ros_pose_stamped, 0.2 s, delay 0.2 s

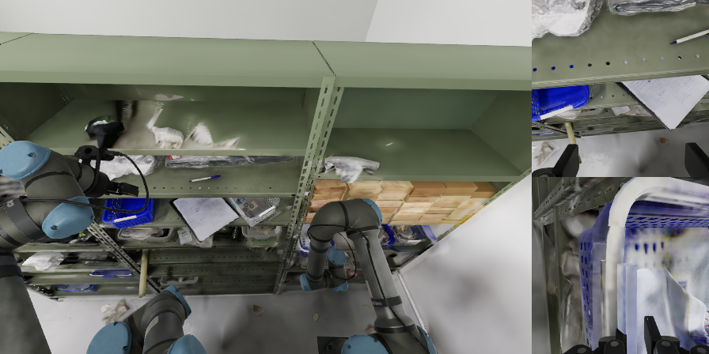R 555 -395 135, 55 4 -83, 83 7 55, 18. L 373 406 811, 49 -1 -87, -1 -100 0, 88. Camera -61 -56 1361, 70 0 -72, 4 -100 3
right_pose: {position: {x: 0.5553, y: -0.3954, z: 0.1353}, orientation: {x: 0.649, y: 0.704, z: 0.212, w: 0.195}}
right_gripper: {position: 0.0181}
left_pose: {position: {x: 0.3732, y: 0.4060, z: 0.8109}, orientation: {x: 0.967, y: -0.004, z: 0.253, w: 0.003}}
left_gripper: {position: 0.0876}

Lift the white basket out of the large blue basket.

right_pose: {position: {x: 0.5589, y: -0.3950, z: 0.1318}, orientation: {x: 0.648, y: 0.705, z: 0.212, w: 0.196}}
right_gripper: {position: 0.0179}
